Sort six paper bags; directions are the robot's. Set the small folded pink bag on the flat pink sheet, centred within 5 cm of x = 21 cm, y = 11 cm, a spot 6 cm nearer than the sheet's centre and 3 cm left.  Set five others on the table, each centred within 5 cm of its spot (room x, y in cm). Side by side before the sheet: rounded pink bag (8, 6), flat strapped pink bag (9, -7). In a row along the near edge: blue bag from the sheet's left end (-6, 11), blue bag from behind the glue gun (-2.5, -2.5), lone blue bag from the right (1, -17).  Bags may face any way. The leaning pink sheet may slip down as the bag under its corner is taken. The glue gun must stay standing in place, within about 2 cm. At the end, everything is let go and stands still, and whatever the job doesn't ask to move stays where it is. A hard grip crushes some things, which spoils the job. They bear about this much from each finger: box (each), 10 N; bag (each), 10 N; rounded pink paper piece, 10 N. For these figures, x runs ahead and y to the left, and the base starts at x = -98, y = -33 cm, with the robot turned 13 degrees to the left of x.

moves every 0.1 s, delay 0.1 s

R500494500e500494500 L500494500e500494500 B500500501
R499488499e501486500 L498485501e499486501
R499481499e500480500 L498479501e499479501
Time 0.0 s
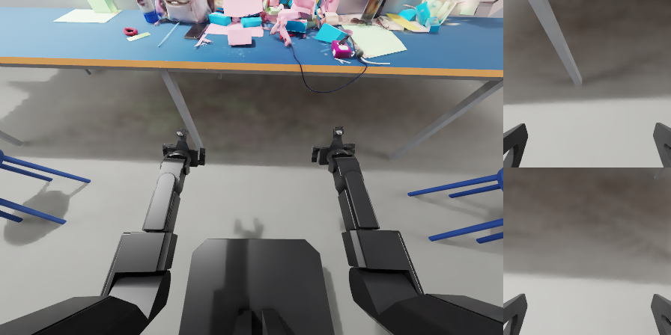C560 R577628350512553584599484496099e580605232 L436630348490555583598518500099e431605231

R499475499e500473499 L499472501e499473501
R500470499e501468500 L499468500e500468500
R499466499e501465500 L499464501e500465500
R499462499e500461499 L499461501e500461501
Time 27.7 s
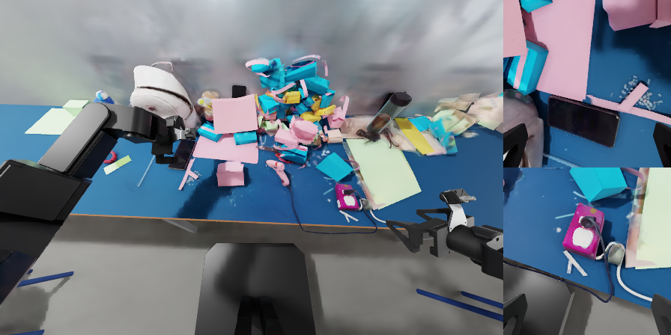C560 R604610276481579558596502528099e615565170 L444610335523591533500534406099e390570260

B521498500
B521498500
B521498500
B521498500
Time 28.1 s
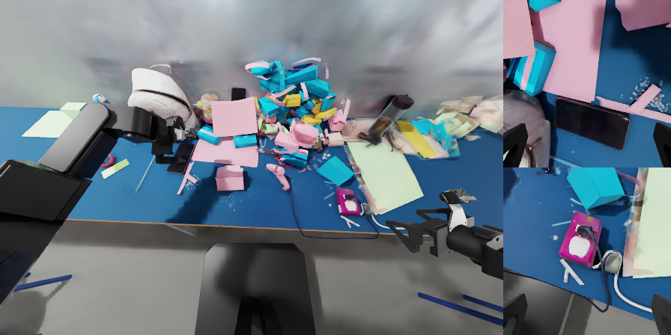C559 R601606280482579559596502527099e611561174 L443606341524591533499534406099e387566267

B521499500
B521499500
B520499500
B520498500
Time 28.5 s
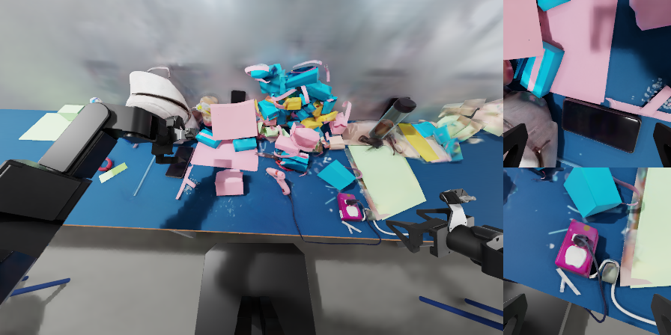C560 R602610274482579558596502528099e612566169 L442611334523591533499534406099e388570260

B520498500
B520498500
B521498500
B521498500
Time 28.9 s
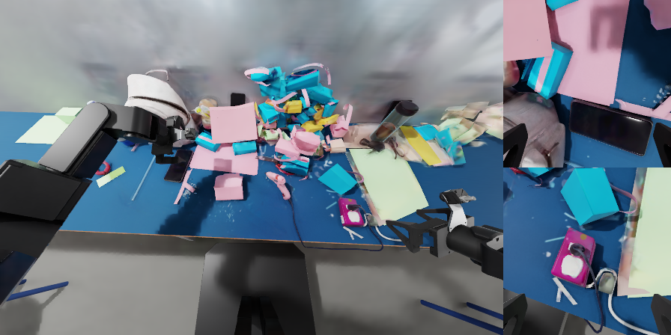C560 R602606275482579559596502527099e611562169 L443607336524591533498534406099e387566262

B521498500
B521498500
B521498500
B520498500
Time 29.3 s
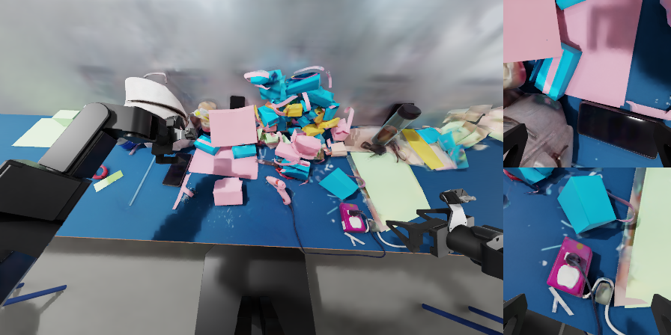C560 R599612273481579558596502528099e611568167 L440613332523591533500534406099e386572257

B520499500
B515499500
B511499500
B506499500
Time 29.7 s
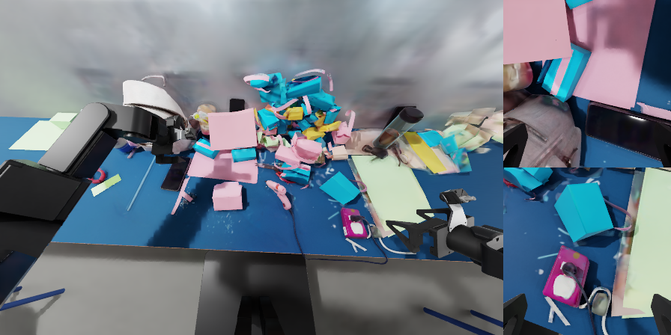C560 R602610273482579558596502528099e613566167 L443611333523591533499534406099e388571258

hold
hold
hold
R499503506497497501485 L500502506499504502490
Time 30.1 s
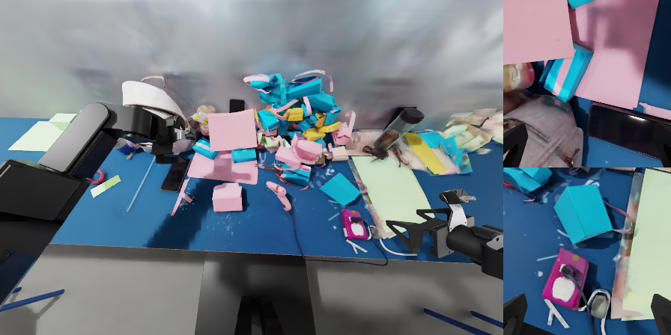C561 R604608273481579558596502529099e617564169 L444609332523591533500534406099e391568258

R499506512495495502485 L500507512498507504490
R500511523492493503493 L499511523497507505495
R501516527490492504500 L503516525496509505500
R502518531489491503500 L503519528495510505500e513477541
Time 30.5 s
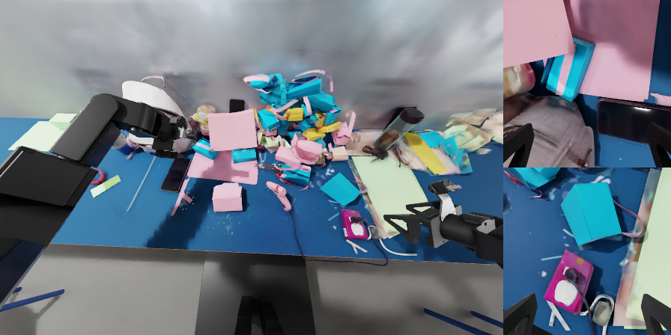C561 R602612280472583548592509538083e625564180 L443613339519594528485531406089e394565266

R503520531488491503500 L502519529494511505500e512465545
R502521530488491504500 L493518529494511510500
R505520527488492503500 L497517525494509507500
R505515519491495502500 L503515515496507505500
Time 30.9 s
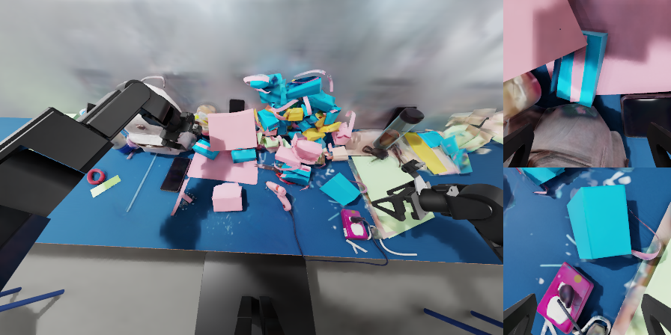C560 R600621291462588528585521549083e632566201 L442623351516597518466522409089e398556283

R505512516494497502500 L499512511497505505500
R501511513494497503500 L497510512497505505500e515478522
R502509514494498502500 L498508512497505505500e517478522
R502506513496498501500 L500504512498504504500
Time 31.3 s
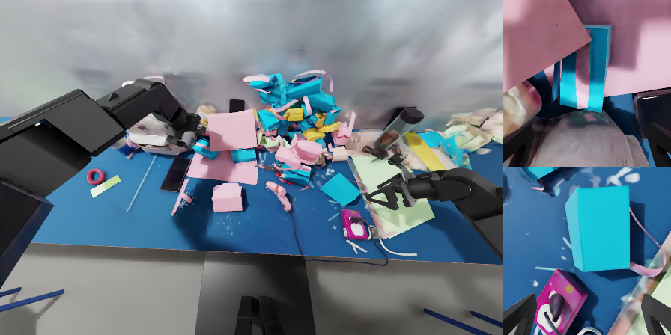C560 R600625296458589519581527552083e633568211 L442626356512598513458517411089e404550291

R502505508497498501500 L498506507499503503500
R501504506497499502500 L499506505499502502500
R501504506497499501500e504494515 L499504506499502503500
R501504508497499501500e504493516 L501502508499503503500
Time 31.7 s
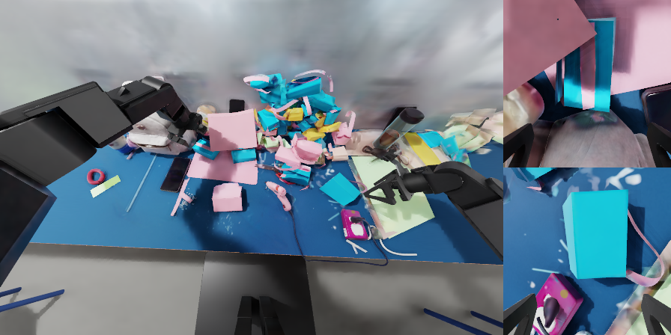C560 R600627298456589515579530553083e634568217 L441629357510599511456515412089e408547295

R503503507497498500500 L502502508499504502500
R502502507498499501500 L500503507500503502500
R500502504 L498502504
R500502502
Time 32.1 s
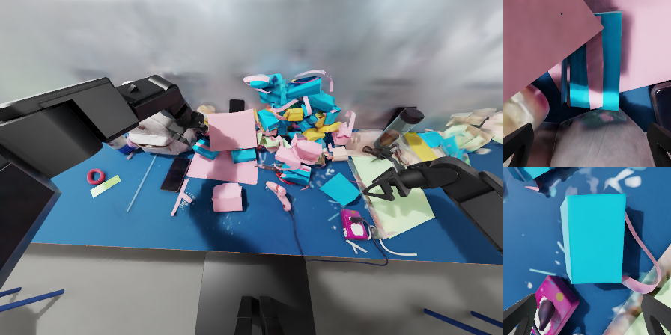C560 R601627300456589512578531554083e634567221 L441630360509599510453514413089e411545298

L501499501
L502499501
R498500501 L502499501
R498499501 L501498501
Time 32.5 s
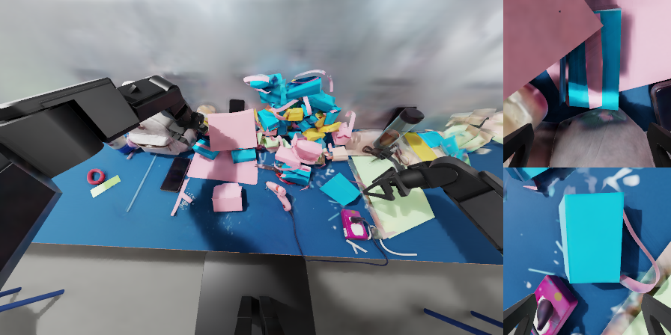C560 R601628300456589512578532554083e634567221 L441630360509599510452513413089e412545298

R499499501e502496503 L500498500
L500498500
hold
R502498501
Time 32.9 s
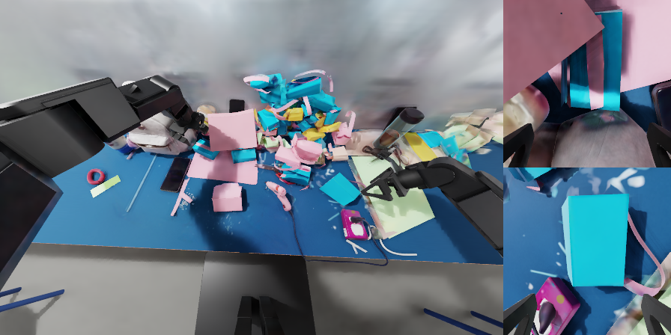C560 R600628300455589511577533554083e635567221 L442630360509599510452514413089e412545298

R501497501
R501497501
R501498501
R500498500
hold
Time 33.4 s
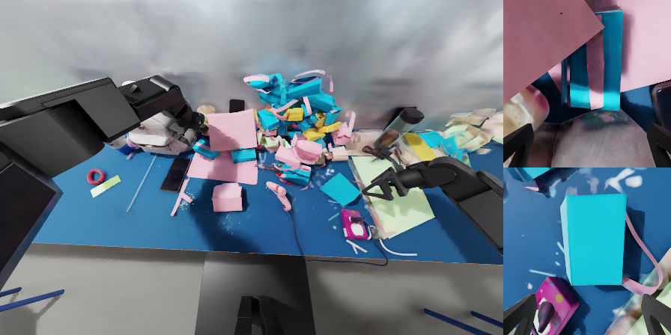C560 R600628301455589512578532554083e635567222 L442630360509599510452514413089e412545298

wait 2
R496508500 L501508501
R493518500499501500500 L502517503
R491527501 L503526502
R485530501 L504533498
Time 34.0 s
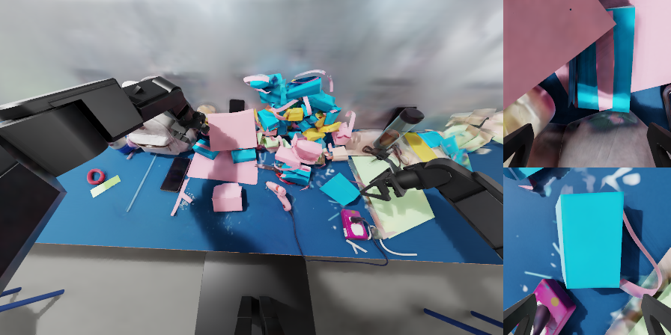C560 R599635301456589512578532553083e633570223 L443635363510599513451516414089e416547299

R486527501 L501532496
R489522502 L498527497
R490520503 L497523499
R489519503 L498522499
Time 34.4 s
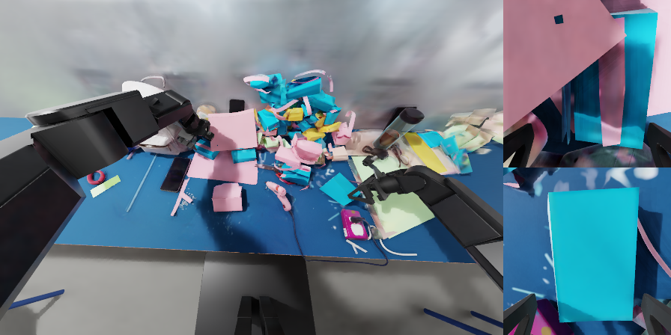C560 R595643302456589512579532553083e629575224 L444644364510599512452515414089e422551301

R492512501499501501495 L498516496499499501495
R496505499499501501495 L498510495499499501495
R499501500500500500495 L498504496499500501495
R500501500500500500495 L498502498499500501495
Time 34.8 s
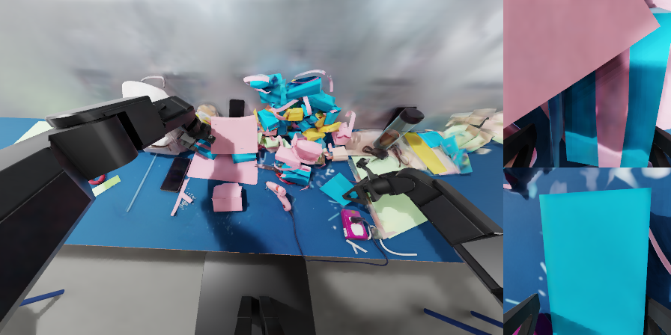C560 R593645302455589511579533552078e628577225 L444647363510599511452515414084e425553301

R499500500500500500495 L498502498499500500495
R500500500500500500495 L498502498499500501495
R499500500500500500495 L500501498500500501495
R499500500500500500495 L501500499500500500495
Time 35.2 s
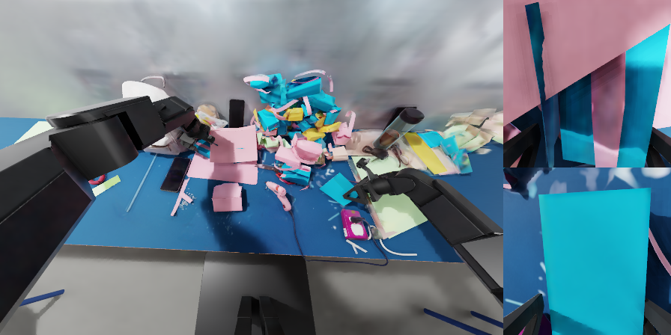C560 R593645302455589511578533552070e628577225 L443647363508599512452514414076e425553301

R499500500500500500495 L503500498499500499495
R499500500500500500495 L501500498499500499495
R499500500500500500495 L501499499500500500495
R499500500500500500508 L499499500500500500495
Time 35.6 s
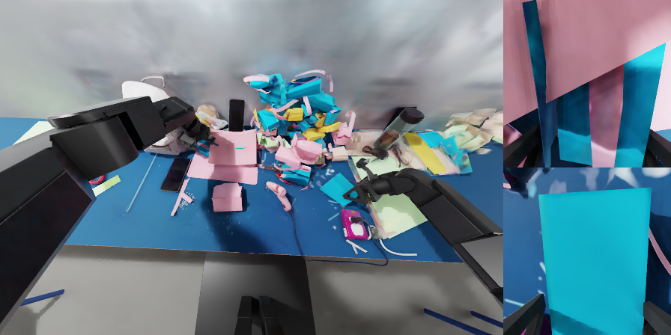C560 R593645302455589511578533552070e627577225 L444647363509599511452514414069e425553301

L501499499500500499495
L500499499500500500495
L500499499500500500495
R500493501 L494494492501500502508
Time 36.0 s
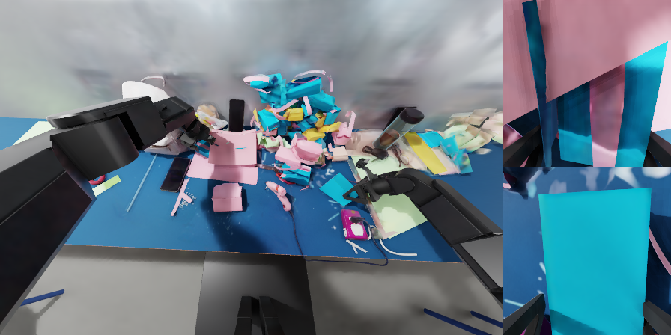C560 R593645302455589511578533553070e627577225 L444648362509599511452514414068e423553300

R501486501 L489488485502500505500
R502481501 L485487475502500502500
R502479502 L484488471
R504481502 L491490478501501499500
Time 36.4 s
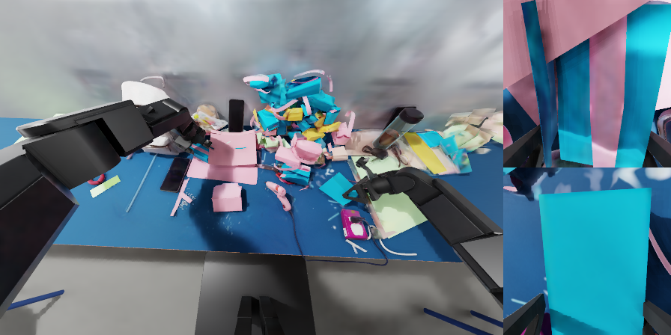C560 R593642302454588510578534552070e628576225 L436645353502599513452512413068e411554294

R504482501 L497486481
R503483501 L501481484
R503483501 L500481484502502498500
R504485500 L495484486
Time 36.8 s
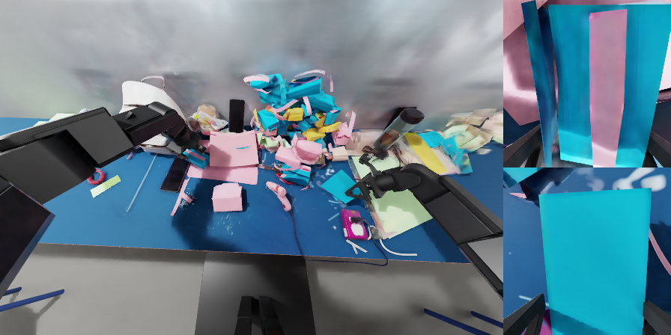C560 R593639303455588511578534552070e629575225 L435640346501599514451513414068e402554288

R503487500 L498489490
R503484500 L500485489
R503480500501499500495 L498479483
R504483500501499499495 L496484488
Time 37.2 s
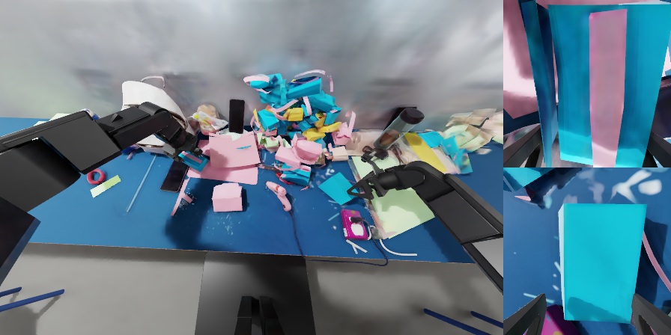C560 R594635304454588511579534552064e630574225 L433636340502599513451513414068e397553284

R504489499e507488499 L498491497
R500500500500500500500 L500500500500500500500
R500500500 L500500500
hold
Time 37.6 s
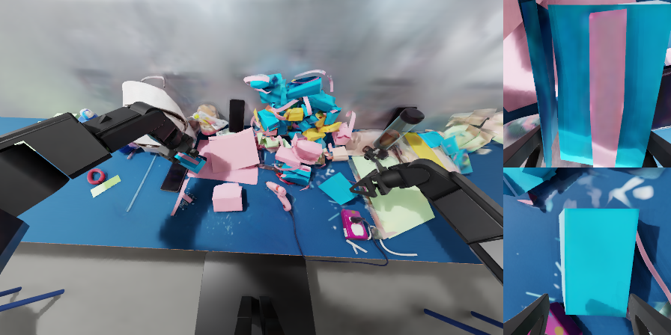C561 R596633305454588511578534552063e633571226 L434633339502599513452513413068e397551281

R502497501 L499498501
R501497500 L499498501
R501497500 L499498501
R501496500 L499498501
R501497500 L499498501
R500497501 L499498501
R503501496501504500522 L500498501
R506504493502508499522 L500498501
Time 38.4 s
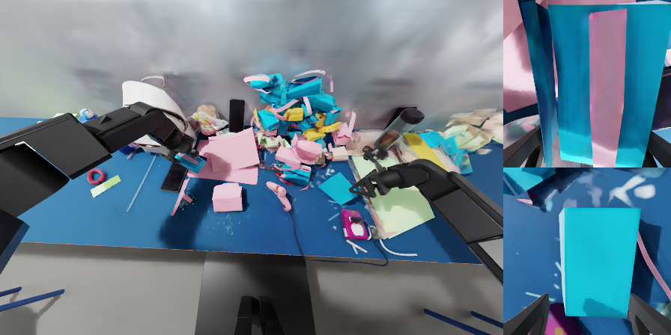C561 R596634305455588514581533549078e633571225 L434633339502599514452513413068e397551281

R501515488500505499512 L499498500
R493521491 L499498500
R489521499
R488523500
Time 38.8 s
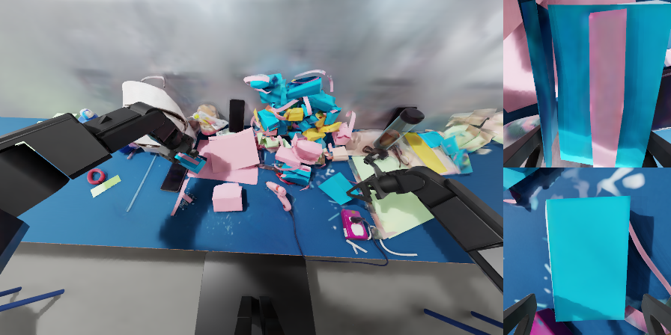C561 R595640303457589516582531547084e631573224 L434633339502599514452513413068e397551281

R494513501499501501495
R499504500499501501495
R501500500500501500495
R501500500500501500495
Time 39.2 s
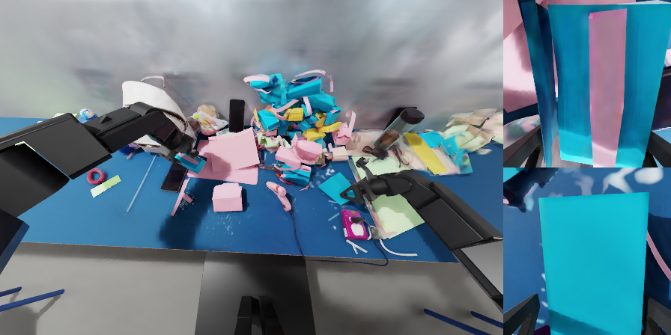C561 R593643304456589516582532547079e629575224 L434633339502599514452513413068e397551281

R501499500500500500495
R501499500500500500495
R501500500500501500495
R501500500500501500495
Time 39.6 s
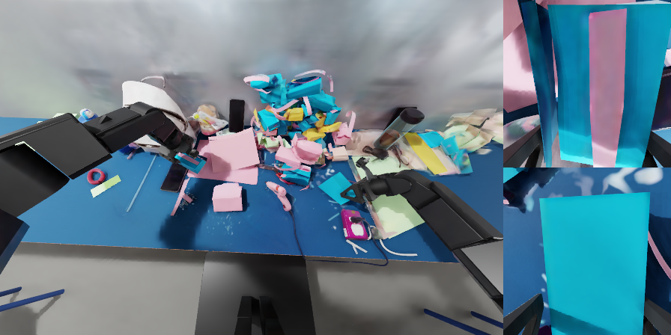C561 R593643304456588516582532547070e629575224 L434633339502599514452513413068e397551281

R501500499499500500495
R500500499499500500495
R501499500500501500495
R502491501500500500508
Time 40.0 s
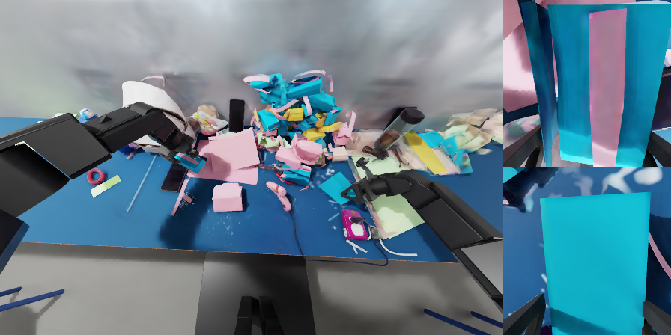C561 R594643304456588516582532546070e630575224 L434633339502599514452513413068e397551281

R502483500
R502476501
R502470503
R502471503
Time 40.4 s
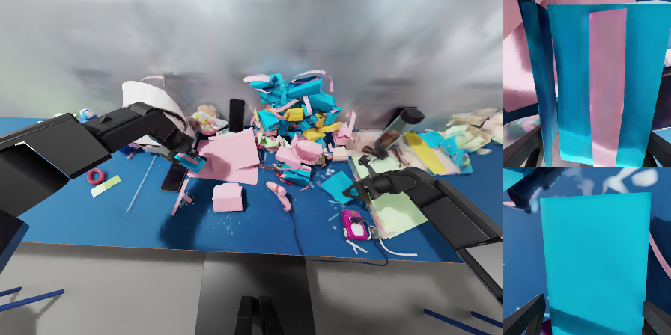C561 R595636305457589515583533545070e631573224 L434633339502599514452513413068e397551281

R500474502
R499482500
R499489499
R498494498
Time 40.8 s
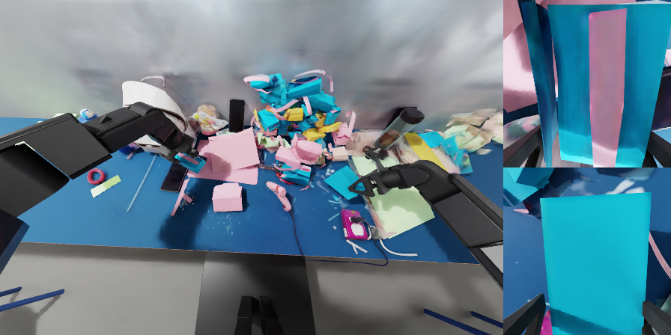C561 R595632305457589516583532546070e632571224 L434633339502599514452513413068e397551281

R498495498
R498495498
R498495498
R499496498
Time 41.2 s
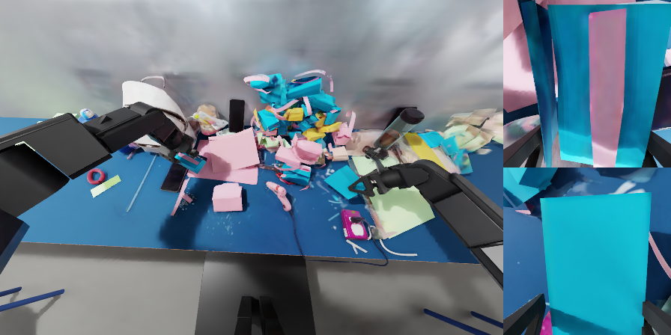C561 R595631305456589516582533546070e633571224 L434633339502599514452513413068e397551281

R500498498
R499499498
R500498499
R500498500
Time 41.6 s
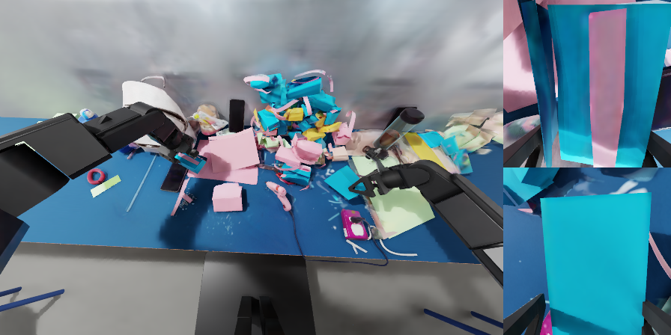C561 R595631305456589515582533547070e633571223 L434633339502599514452513413068e396552280

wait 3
R491495495500498500500 L500499491500498500500
R482491490500495500500 L500499481500496499500
R471487484501491500500 L504500469500496497500
R467486483501490500500 L500499466500495498500
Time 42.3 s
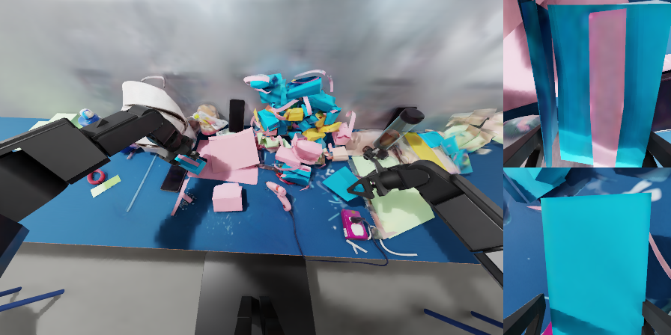C561 R590628302456589514580532550070e633571222 L434634334500599515456513411068e394554276

R470487484501490500500 L502497471500496497500
R469490483501490501500e504493502 L503496473501496497500e486500478
R467493480500490500500e503494503 L503496469501495498500e485498477
R467494477499489499500 L498498466500496500500
